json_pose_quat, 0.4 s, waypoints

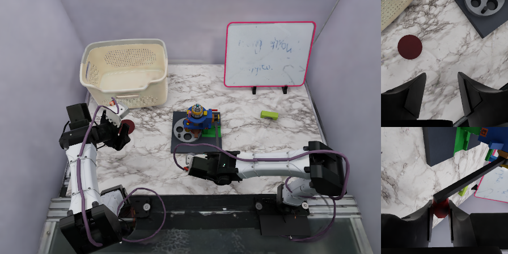R 171 -86 114, 66 -3 -75, 75 3 66, 24. L 234 297 176, 59 -45 -67, -61 -79 1, 56. Camera -168 55 940, 49 -1 -87, -1 -100 1
{"right": {"position": [0.171, -0.086, 0.114], "rotation": [0.264, 0.654, 0.667, 0.238], "gripper": 0.024}, "left": {"position": [0.234, 0.297, 0.176], "rotation": [0.133, 0.866, -0.292, 0.383], "gripper": 0.056}}

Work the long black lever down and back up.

{"right": {"position": [0.185, -0.078, 0.057], "rotation": [0.239, 0.682, 0.650, 0.235], "gripper": 0.000}, "left": {"rotation": [0.132, 0.867, -0.289, 0.383]}}
